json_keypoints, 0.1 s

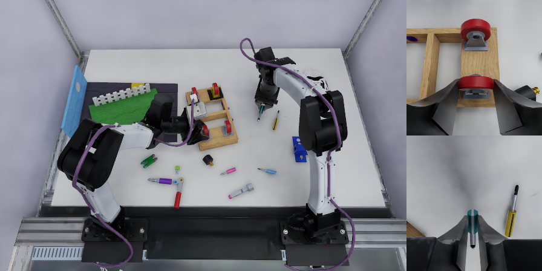R 444 -183 49, 30 -7 -95, -31 -95 -3, 13. L 322 30 77, 23 -90 -38, -97 -25 0, 46. Camera -181 12 955, 48 2 -88, 1 -100 -2
{"right": {"points": [407.6, -174.5, 163.3, 449.0, -167.6, 49.7, 438.6, -199.2, 48.8]}, "left": {"points": [294.1, 137.5, 122.7, 290.1, 21.8, 77.3, 353.9, 38.3, 77.4]}}

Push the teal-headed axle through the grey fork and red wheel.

{"right": {"points": [389.3, -158.3, 182.0, 428.0, -170.1, 68.6, 416.6, -186.5, 68.2]}, "left": {"points": [294.1, 137.6, 122.9, 295.6, 23.3, 77.3, 348.4, 37.0, 77.4]}}
